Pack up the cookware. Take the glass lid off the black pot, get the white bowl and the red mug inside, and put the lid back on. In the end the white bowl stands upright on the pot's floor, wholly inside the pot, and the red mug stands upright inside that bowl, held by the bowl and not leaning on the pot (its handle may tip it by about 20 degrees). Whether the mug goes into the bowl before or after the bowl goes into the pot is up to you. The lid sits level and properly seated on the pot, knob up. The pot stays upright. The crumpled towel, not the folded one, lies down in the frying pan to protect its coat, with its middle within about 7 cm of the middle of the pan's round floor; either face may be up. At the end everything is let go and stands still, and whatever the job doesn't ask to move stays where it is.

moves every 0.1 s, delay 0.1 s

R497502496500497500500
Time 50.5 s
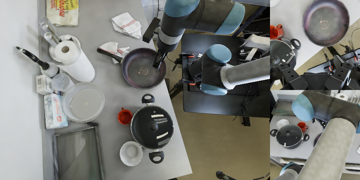C575 R528640317501600498547502588085

R489509485500488500500
R480520467500474500500
R474531447500462500500
R474541428501452500500
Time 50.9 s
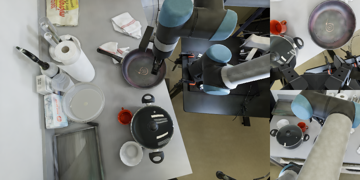C575 R522645307500600498522502598085

R480550413501447500500
R490557402501443501500
R504561399500444501500
R517561403501448500500
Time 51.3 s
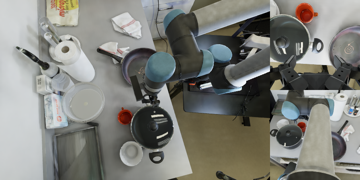C575 R517664273500600499454501589085

R526556416501455499500
R527545435501465499500
R520529460500477500500
R511514483500490500500
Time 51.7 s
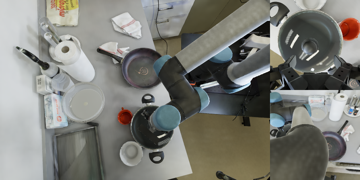C575 R525681247500600500418500557085

R504505497
R502503501
R502503501
R502503501
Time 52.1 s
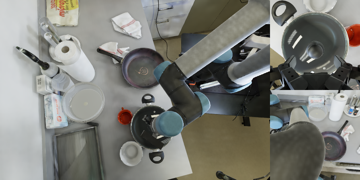C575 R526682246500600500417500556085

R502502501
R502501501
hold
hold
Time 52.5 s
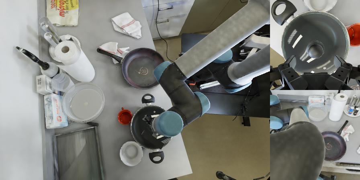C575 R526682247500600500417500556085

hold
R499514500
R498539501
R498548502
R499531502
R499509501
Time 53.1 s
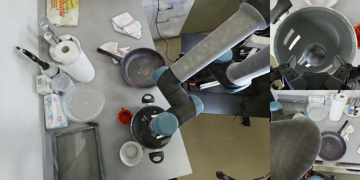C575 R526695247500600500417500555085

hold
hold
hold
R499500500500500500460
R499499499500500500460
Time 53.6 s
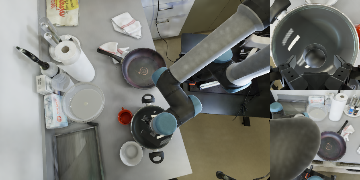C575 R526695247500600500417500555084

R499499499500500500460
R500498499500500500460
R500499500500500500460
R500498500500500500460
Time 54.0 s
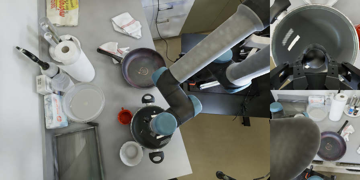C575 R526695247500600500417500555043

R500493500500500500460
R500487500500500500460
R499482499
R499480499
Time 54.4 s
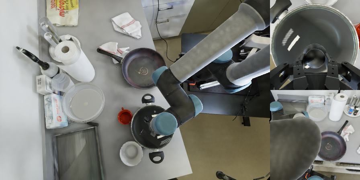C575 R526692247501600500417501555043

R498479499
R499481499
R498488499
R499493499
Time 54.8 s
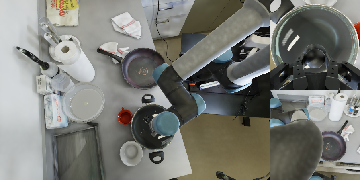C575 R526687247501600500417501556043

R498496498
R498496498
R498496498
R499496499
R499497499
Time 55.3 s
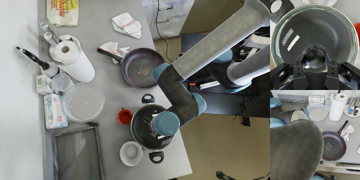C575 R526687247501600500417501556043

R500498499
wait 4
R497500505
R488499520
R477498542
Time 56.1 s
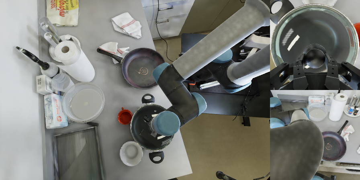C575 R524686249500600500417500555043

R469498564
R466498582
R468499597
R475499607
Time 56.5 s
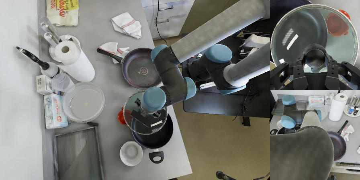C575 R512685276500600500417500555043

R485501611
R495501610
R505503604
R513503594
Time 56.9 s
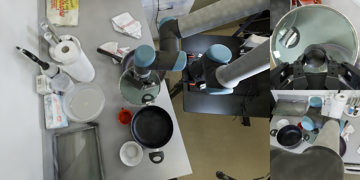C575 R508685316500600500417500555043

R519505581
R521504566
R519504549
R513503529
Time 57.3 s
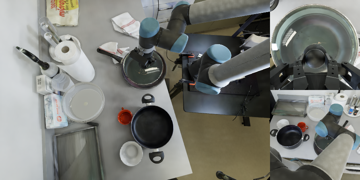C575 R514685342500600500417500556043

R507503512
R503502503
R502502500
R501502500
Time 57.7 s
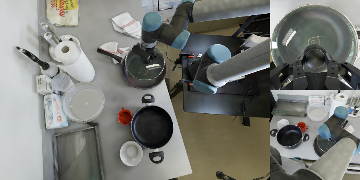C575 R516686345500600500417500555043

R501502500
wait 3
R499509501
R497529502
R497552502
R500565501
R504561499
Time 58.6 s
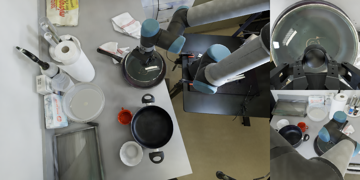C575 R515701345500600500417500555043

R505543498
R504521498
R502506500
R501500500
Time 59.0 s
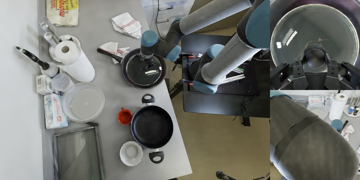C575 R516712345500600500417500555043

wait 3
R500504500
R500507500
R500509500
R500508499
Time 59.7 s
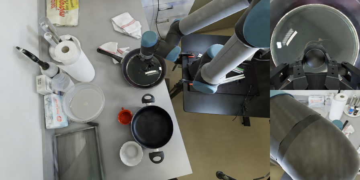C575 R516713345500600500417500555043

R500507499
R501507500
R501504500500500500524
R501502500500500500524
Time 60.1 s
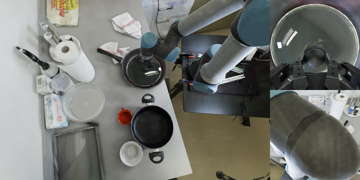C575 R516716345500600500417500556043

R500500499500500500524
R500500500500500500517
R500494500
R500488500
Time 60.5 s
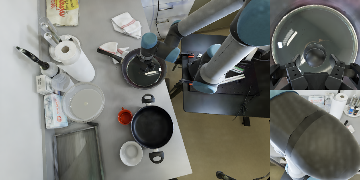C575 R516715345500600500417500556066

R500483500
R499483500
R499483500
R499484500
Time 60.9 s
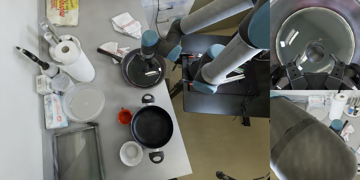C575 R517710345500600500417501556066

R499484500500500500464
R498483501500500500464
R498482501500500500465
R498482501500500500481
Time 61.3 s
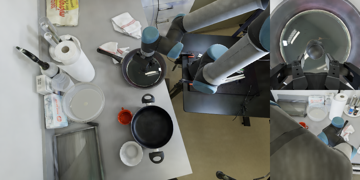C575 R517704345501600500417501556033

R499482500
R499482500
R499482500
R498485501
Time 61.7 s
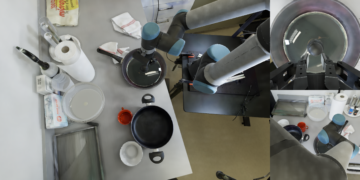C575 R517698345501600499417501556030

R498490501
R499496500
R499498500
hold
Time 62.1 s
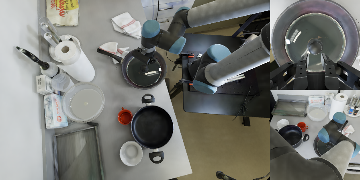C575 R516696345501600500417501556030

hold
R495498498
R484495490
R467491477498499500500
R451489461497499499500
R439488443496498498500
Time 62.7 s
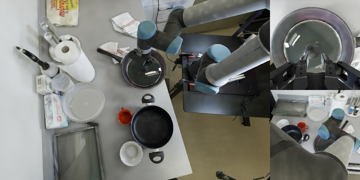C575 R506693338501600498416502555030

R433489423496499498500
R432492404496498497500
R438496386496499496500
R448500370496498495500
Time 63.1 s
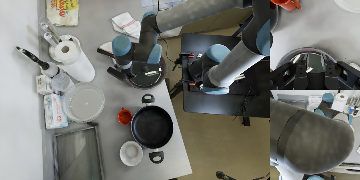C575 R482689305504600493415507553030

R464505360497498494500
R481510356498498493500
R497514361499499493500
R509515372499499494500
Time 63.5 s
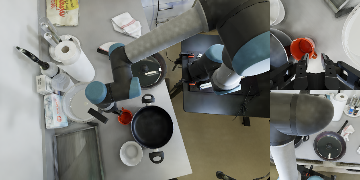C575 R472691254511599490415515551030

R517515392499499495500
R519513417500499496500
R515509449
R507506478
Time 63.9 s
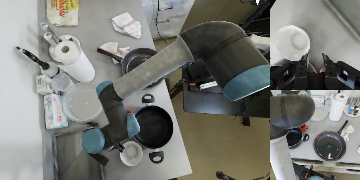C575 R478695221516598490415519550030

R502504495
R500503499
R500502499
hold
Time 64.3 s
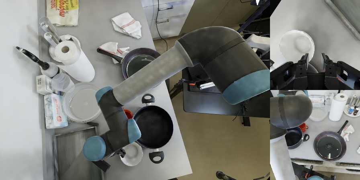C575 R478695220516598490416519550030

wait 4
R504521498
R513558494
R518572494
R513547496
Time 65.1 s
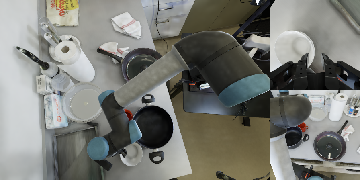C575 R482711218516598490416519550030

R505515500
hold
hold
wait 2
R500500500500500500470
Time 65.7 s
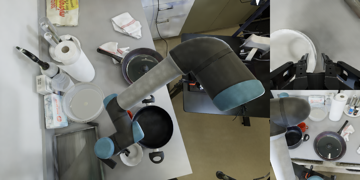C575 R483715218517598490416519550030

R500500500500500500470
R500500500500500500472
R500500500500500500487
R500500500500500500493
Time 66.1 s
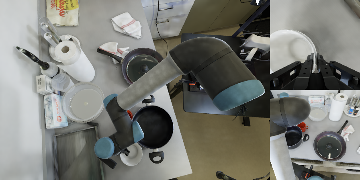C575 R483715218517598490416519550007

R500500500500500500493
R497480497500500500493
R491435492
R489391489
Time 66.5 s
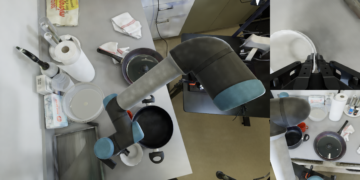C575 R482708218517598491416520550007

R493394490
R498439495
R499479498
R499494499
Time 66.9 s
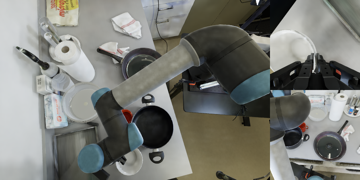C575 R481683215517598491416520550007

R499494499
R499494499
R499494499
R499496499
R500497499
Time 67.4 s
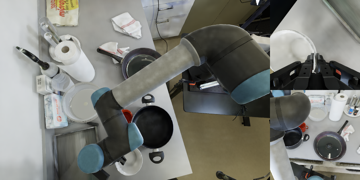C575 R480682215517598490416519550007

R500498499
hold
hold
hold
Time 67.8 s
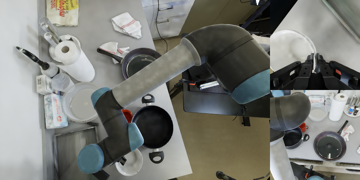C575 R480682215517598490416519550007

R502499504
R510496517
R523494534
R535493550
R546495559
R553499563
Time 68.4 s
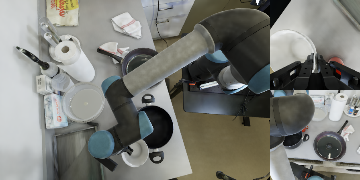C575 R492679230517598490416519550007

R557504561
R554507554
R546508543
R531507528
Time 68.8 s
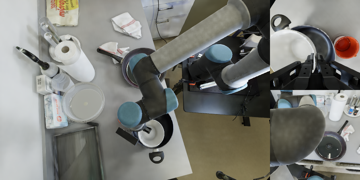C575 R511680250516598490416519550007

R514505513
R503503505
R500502502
R500502502
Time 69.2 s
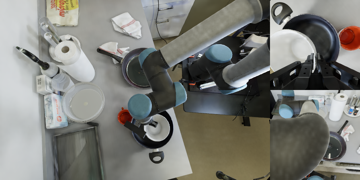C575 R515681253516598490415519550007

R501503502
R501503502
R501502501
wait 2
R499510500
R497531500
R496556500
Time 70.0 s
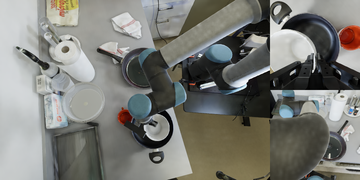C575 R514685253516598490415519550007

R499572501
R503569502
R505550503
R503523502
